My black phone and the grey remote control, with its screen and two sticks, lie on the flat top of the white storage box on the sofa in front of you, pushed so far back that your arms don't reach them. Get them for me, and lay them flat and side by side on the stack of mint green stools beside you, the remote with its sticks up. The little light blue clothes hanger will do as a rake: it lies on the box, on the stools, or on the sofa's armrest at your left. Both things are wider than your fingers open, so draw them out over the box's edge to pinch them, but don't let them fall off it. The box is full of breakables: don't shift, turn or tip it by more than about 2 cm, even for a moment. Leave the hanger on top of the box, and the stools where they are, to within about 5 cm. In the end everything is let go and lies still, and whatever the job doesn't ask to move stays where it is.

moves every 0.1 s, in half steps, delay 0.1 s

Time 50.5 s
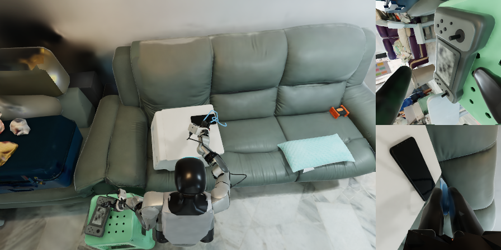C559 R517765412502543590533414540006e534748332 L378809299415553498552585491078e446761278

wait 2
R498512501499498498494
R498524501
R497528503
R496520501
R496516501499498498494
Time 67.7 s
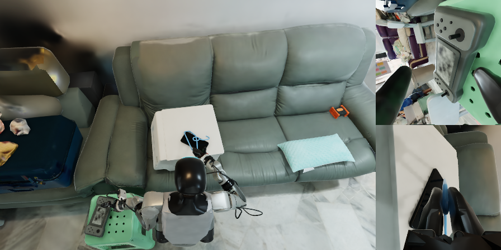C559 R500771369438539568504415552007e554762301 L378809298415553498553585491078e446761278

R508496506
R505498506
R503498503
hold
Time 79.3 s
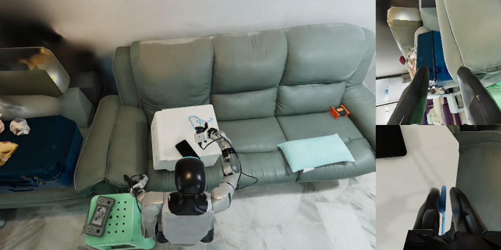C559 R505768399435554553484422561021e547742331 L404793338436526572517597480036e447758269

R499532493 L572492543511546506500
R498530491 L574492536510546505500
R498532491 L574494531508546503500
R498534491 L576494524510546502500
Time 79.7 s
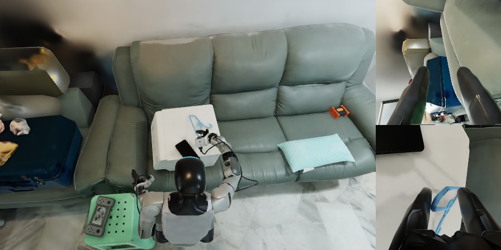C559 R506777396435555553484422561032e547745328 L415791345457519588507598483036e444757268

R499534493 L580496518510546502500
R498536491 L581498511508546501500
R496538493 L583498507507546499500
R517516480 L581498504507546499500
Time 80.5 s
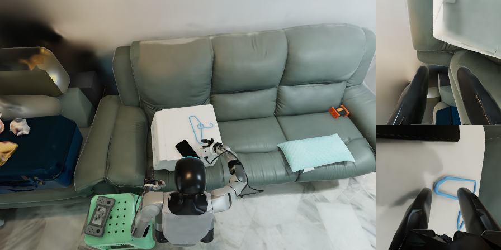C559 R515786387436556553482423561032e555749320 L441789349509509599498600491036e438755269

R539434487504500505500 L562502504504530499500
R549438486 L565502507502530499500
R552440486 L566500506502530499500
R555448487502500506500 L569500506502530499500
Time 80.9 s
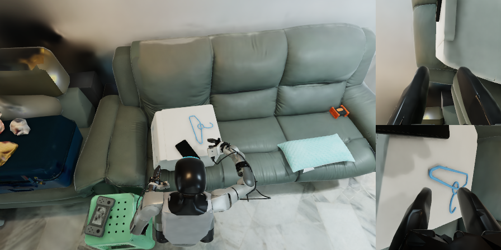C559 R524776383436556553482423561032e562744315 L452789351527506596496600495036e436756273

R560452487504500505500 L573504508502532499500
R569456488504502505500 L573502508502532499500
R543468494504502505500 L579504508500532500500
R518480503504502505500 L579504508499530498500
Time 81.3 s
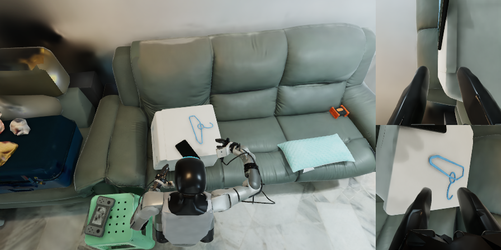C559 R534770379436555553482422560032e566739312 L465788353545504589496600497036e436757278

R505488506 L574504509499528498500
R507490508 L551504503499520498500
R504490507 L542504503499516498500
R505490509 L541502504499514498500
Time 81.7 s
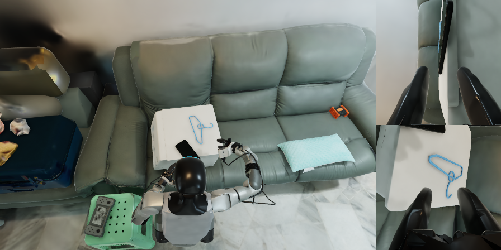C559 R535769379435555553483422560032e567739311 L476789354558504581495600498036e437759283

R504490507 L541500507500514497500
R502492506 L534500505500512497500
R501496504 L528500505499510498500
L524498503500508497500
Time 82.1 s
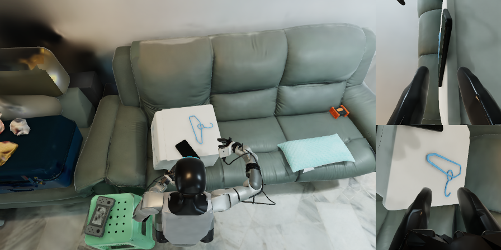C559 R536769380435554554484421559032e567739311 L481789355564504577495600499036e438760286

L524498503500508497500
L522498504500508497500
L522496504500508497500
L520496504500506497500
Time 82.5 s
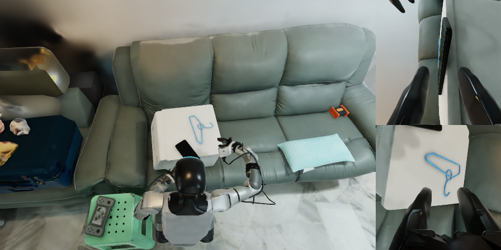C559 R536768380435554554484421559032e567738311 L484789355568504573495600499036e438760288

L514498504
L508498503
L505496503
L505494503
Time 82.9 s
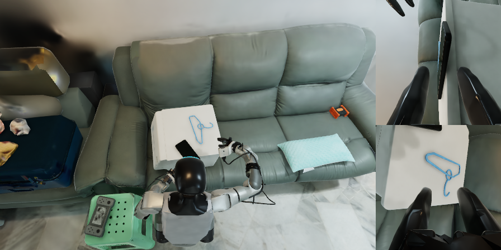C559 R536768380435553554484421559032e567738311 L486789356569505572495600499036e439760289

L505494503
L505494503
L504496502
L503496503
hold
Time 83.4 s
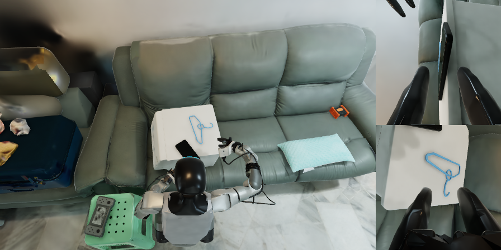C559 R536768380435553554484421559032e567739311 L486789356569504572495600499036e439760290

hold
hold
hold
L515502514500500500495
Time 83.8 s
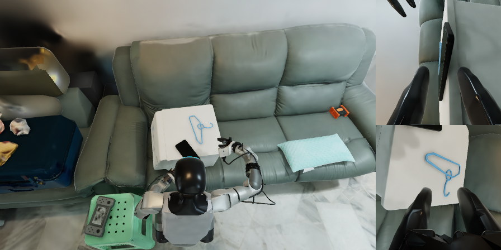C559 R536768380435553554484421559032e567739311 L487789356569504572496600499036e439760290

L525504526500500500495
L528508529
L514512517
L512510514
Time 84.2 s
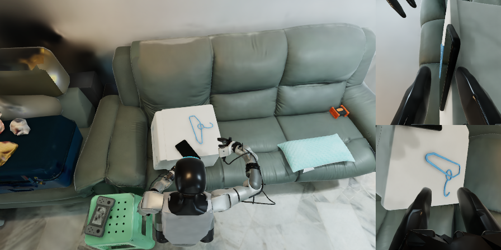C559 R536768380435553554484421559032e567739311 L491789360570502572497600500032e442761294

L512508514
L513506515
L511508512
L509508511
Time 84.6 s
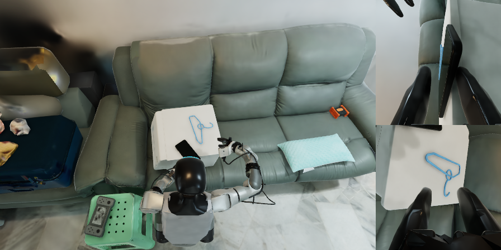C559 R536768380435553554484421559032e567739311 L493789363570503572497600499032e444762296

L509506511
L511504512
L509504508
L505504503500502503468
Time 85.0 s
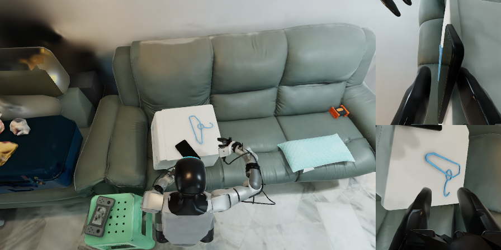C559 R536768380435553554484421559032e567739311 L495790365569503572497600499032e445762298

L501504502500502503468
L501500502503502503483
L501498502504500502492
L501498502503500500492
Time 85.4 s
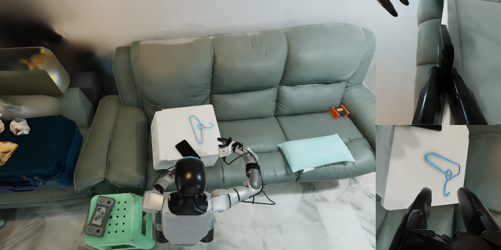C559 R536768380435553554484421559032e567739311 L495791365570505572495600498009e446762299

L498496501503500500492
L501496502
L501496502
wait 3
L483468505500494500492
L464438508500486500492
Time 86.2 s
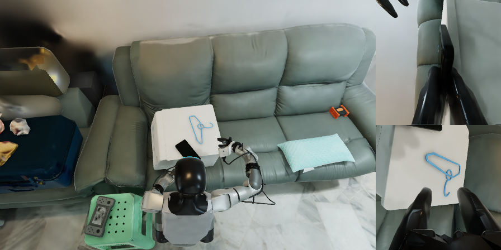C559 R536768380435553554484421559032e567739311 L495790365570505572494600499009e445762298

L438438517500476497492
L427450526503470495492
L419478526500468497492
L413484523502466499492
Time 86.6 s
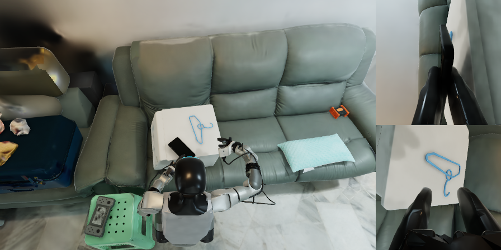C559 R536768380435553554484421559032e567739311 L486783367560505580495600498009e441761292

L411486522502466499492
L414486520500466500492
L409488518498466501492
L408488514497466500492
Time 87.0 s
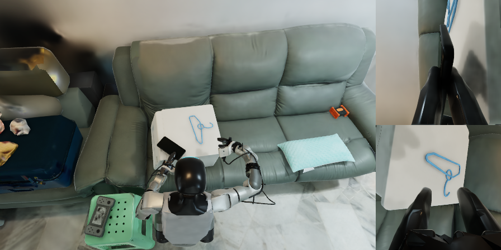C559 R536768380435553554484421559032e567739311 L472781370544505590496600497009e439761288

L411490511497468500492
L412492505497466500492
L408496501496466501492
L412496500496468501492
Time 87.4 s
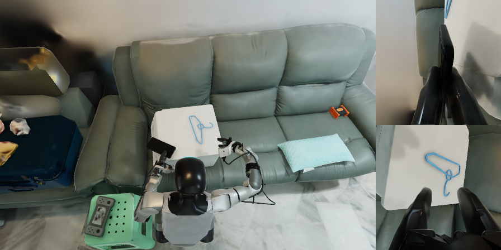C559 R536768380435554554484421559032e567739311 L458780371526506596496600494009e438760285

L414498496493468501492
L411498493491466502492
L417498490493468504492
L416500486491466502492
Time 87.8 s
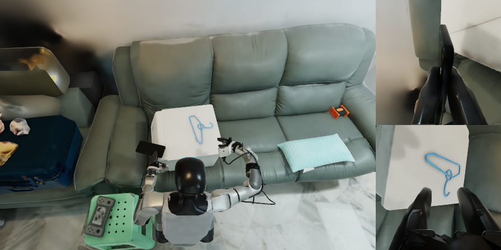C559 R536768380435554554484421559032e567739311 L444780370507511599497599489009e438759282

L412502481489462499492
L430502484492470499492
L435502480490468498492
L435508472485466495492
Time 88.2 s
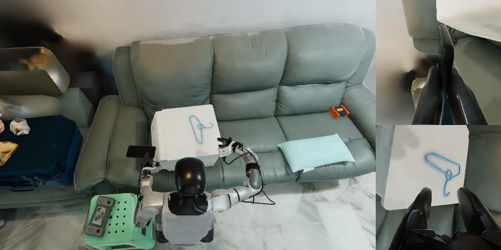C559 R536768380435554554484421559032e567739311 L432781368489516598500599483009e439759279

L433512460479460492492
L441514456478458490492
L449514454478460490492
L452514451478460490492
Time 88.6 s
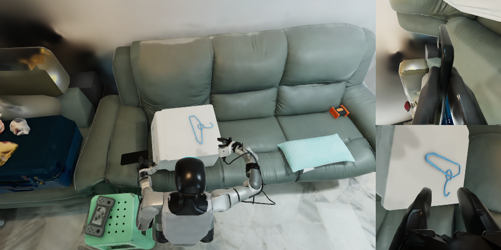C559 R536768380435554554484421559032e567739311 L423784362469529590512596473009e442760277

L455514449476460491492
L457514447476460491492
L455514446475462490492
L455514446475462490492
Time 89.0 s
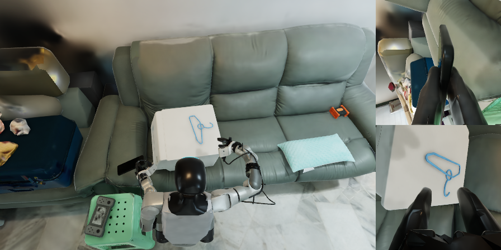C559 R536768380435554554484421559032e567739311 L417787354453545576528589464009e446761276

L457512447476460491492
L458514446476460491492
L457514445475460490492
L456514443475460490492
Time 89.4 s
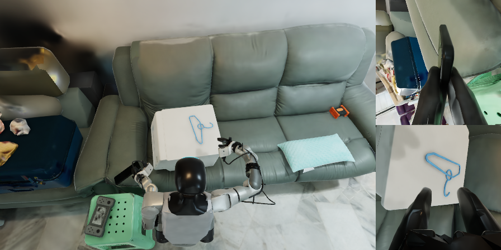C559 R536768380435554554484421559032e567739311 L412790347443559557544581461009e447762278

L457516442475460490492
L455518439474460491492
L452518427475460493492
L452520417478460493492
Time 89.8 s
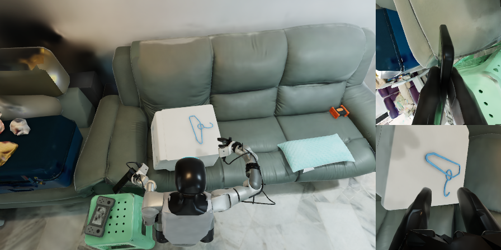C559 R536768380435554554484421559032e567739311 L406793338439571535560571462009e447762282

L464514438485472498492
L466512437489476499492
L465516427492476499492
L461520412493470498492
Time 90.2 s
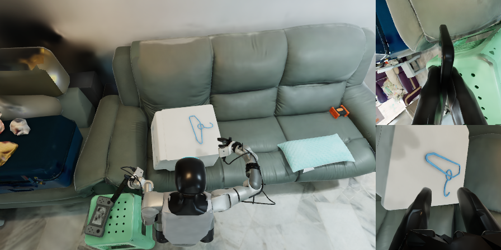C559 R536768380435554554484421559032e567739311 L401797328437576519569565468009e446762282

L473514439496478498492
L473514439494480500492
L472520429494480500492
L468528411493476498492
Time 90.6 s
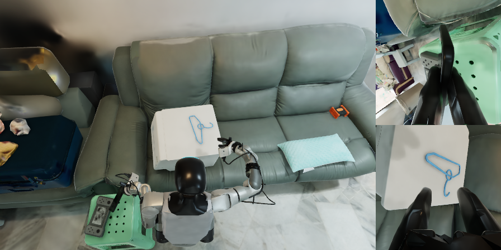C559 R536768380435554554484421559032e567739311 L397800318437577510574563477009e447762279

L474518437494482500492
L477524443497488503492
L480530441497490505492
L480534435497490505492
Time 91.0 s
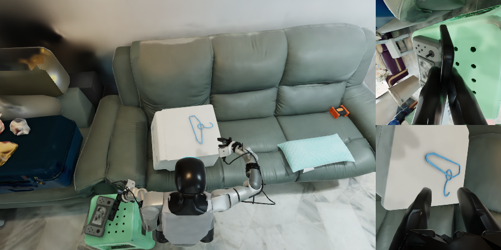C559 R536768380435554554484421559032e567739311 L394805309437578503577562484009e448761276

L482520452497492505492
L484518458497496505492
L486516459495496507492
L487518458494496505492
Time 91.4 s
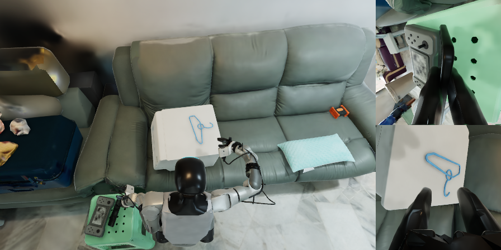C559 R536768380435554554484421559032e567739311 L393809303436577502576564487009e451761274

L488514462494498505492
L488512465495498504492
L489510467495498504492
L489510467495498504492
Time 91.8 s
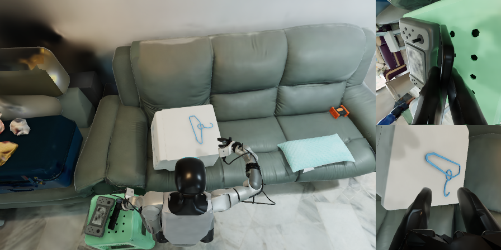C559 R536768380435554554484421559032e567739311 L392812300434575501575565488009e452761273

L492510467494498502492
L492510467494498502492
L491504471494498502492
L492502475494498502492
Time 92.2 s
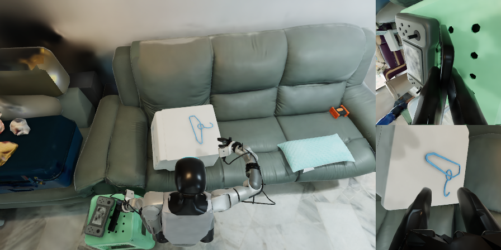C559 R536768380435554554484421559032e567739311 L392814298434575501574566489009e453761273

L493498477494498502492
L492498478494498502492
L493498480494498502492
L493498480494498502492
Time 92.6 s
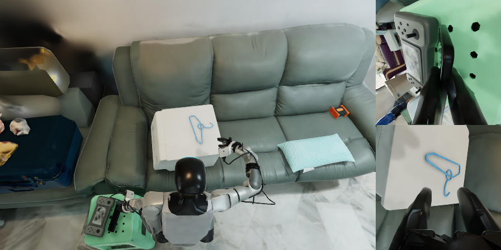C559 R536768380435554554484421559032e567739311 L392815297433575501574566489009e453761273

L494496484
L494496490
L495496494
L497498497
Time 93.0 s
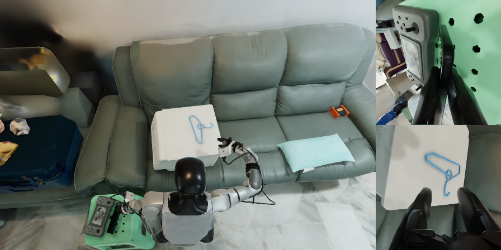C559 R536768380435554554484421559032e567739311 L391814296433574499574566488009e453761272

hold
hold
hold
L499506498
L500512500
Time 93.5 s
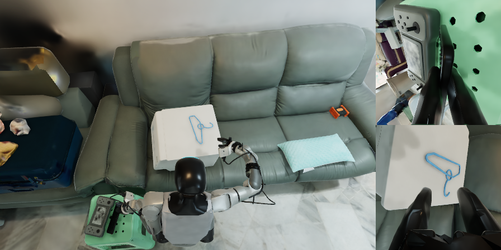C559 R536768380435554554484421559032e567739311 L391814295433574499574567488009e452761272

L498514501
L501518504
L501512504502500499540
L503508503503500497540
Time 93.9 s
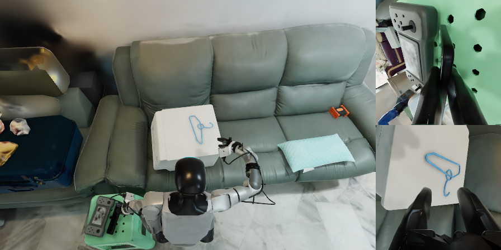C559 R536768380435554554484421559032e567739311 L391816295432573498573567487013e452761273

L504504505503500497540
L505506506503500497540
L504504505503500497527
L504504505503500497513
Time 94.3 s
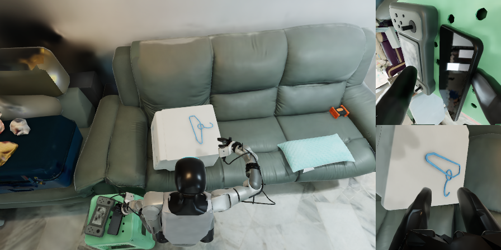C559 R536768380435554554484421559032e567739311 L390816295432573498573567487070e452761273

L505504503
L504502502
hold
hold
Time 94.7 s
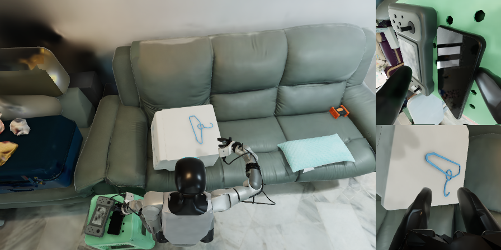C559 R536768380435554554484421559032e567739311 L391817295432574499573567488077e452761273

L513506502501500489500
L523512502500500479500
L531514502500500473500
L531512502500500473500
L527486503500500476500
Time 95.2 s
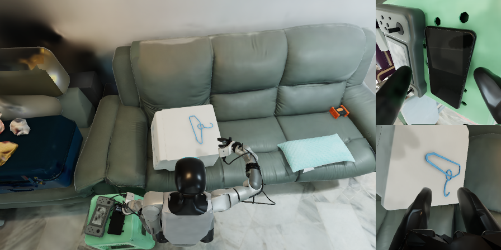C559 R536768380435554554484421559032e567739311 L395818295442581499581558488077e451760272

L520458504500502479500
L510460505499502487500
L504478505
L503496503
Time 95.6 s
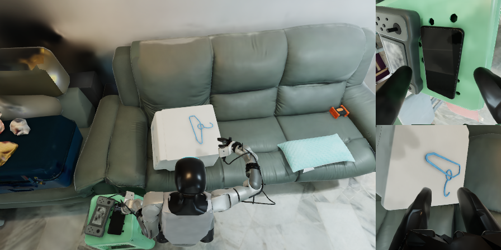C559 R536768380435554554484421559032e567739311 L398814295451587499587548488077e450759269

hold
hold
hold
R500500500500500500540 L492484518500512500500
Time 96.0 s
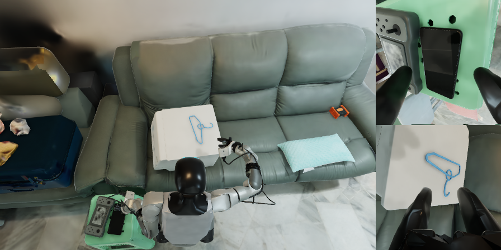C559 R536768380435554554484421559032e567739311 L398814295452588499587548488077e449759269

R500500500500500500540 L486472536501522502500
R500500500500500500531 L484466546501528502500
R500500500500500500512 L490472543500526500500
L493478535499522498500
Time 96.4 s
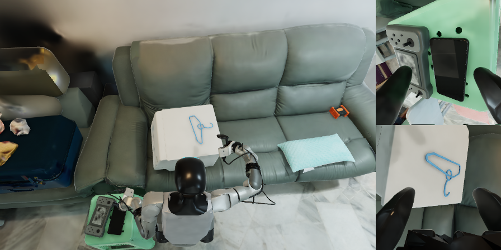C559 R536768380435554554484421559075e567739311 L395809301451587505585549478077e446758268

L497486521500514500500
L498488515500510500500
L496488514500510500500
L495488515500510500500
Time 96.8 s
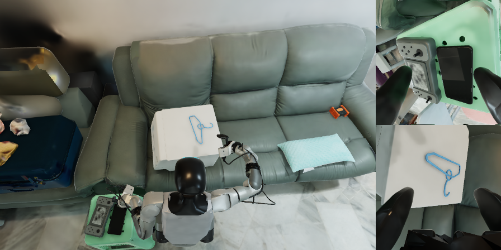C559 R536768380435554554484421559076e567739311 L395806305452587509582548470077e443757268

L495490515500510500500
L496490514502508499500
L495490515502508499500
L496490514502508499500
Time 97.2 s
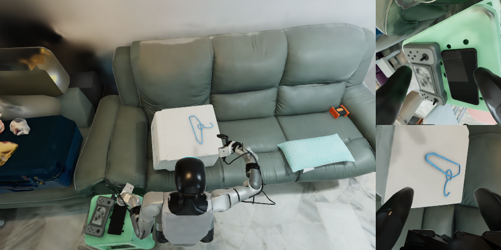C559 R536768380435554554484421559076e567739311 L394804307453587512580548465077e441756268

L498494510
L500498506
hold
hold
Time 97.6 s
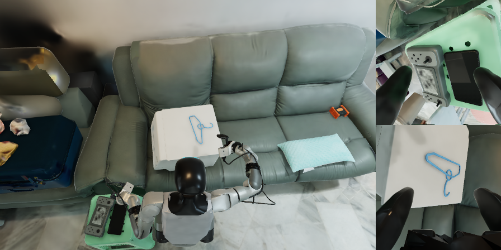C559 R536768380435554554484421559076e567739311 L393803309453587513579548463077e440756268

hold
hold
hold
hold
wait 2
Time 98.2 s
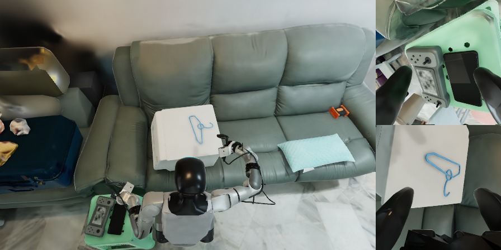C559 R536768380435554554484421559076e567739311 L393804309453587514579548463077e440756268

hold
hold
hold
hold
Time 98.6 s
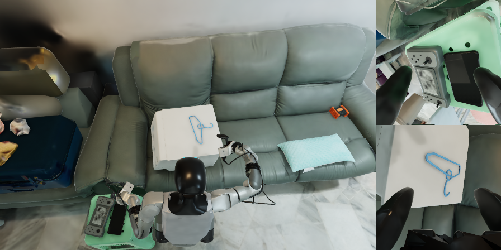C559 R536768380435554554484421559076e567739311 L393803309453587514579548463077e440756268

done
